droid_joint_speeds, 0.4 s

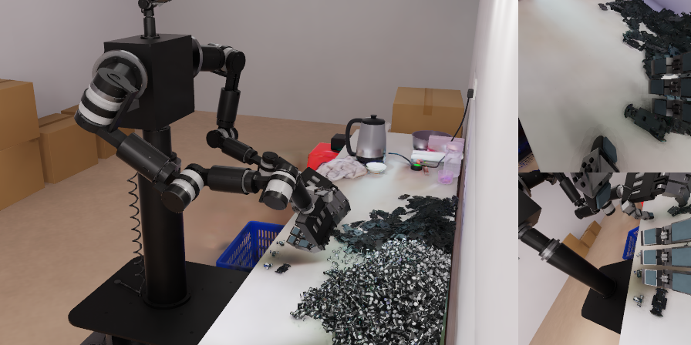R joints 145 -74 -69 -40 18 84 9, 498 -141 202, -91 42 -3, -1 4 100, 77, tips -110 -54 138, -132 -139 137, -108 -161 136, -83 -180 129. L joints -79 -89 -98 85 -79 -13 -58, 493 192 30, 2 50 -86, 99 11 9, 85, tips -112 53 139, -139 149 136, -111 166 136, -88 187 128. Camera 932 -1682 907, -32 88 -34, 94 34 0

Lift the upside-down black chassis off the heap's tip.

[0.00, 0.00, 0.00, 0.00, 0.00, 0.00, 0.00, 0.33, 0.000, 0.000, 0.000, 0.000, 0.000, 0.000, 0.000, 0.000, 0.000, 0.000, 0.000, 0.000, 0.04, -0.05, -0.09, 0.08, 0.09, -0.09, -0.04, 0.26, 0.000, 0.000, 0.000, -0.010, 0.012, -0.002, 0.000, 0.000, 0.000, 0.002, -0.003, 0.001]
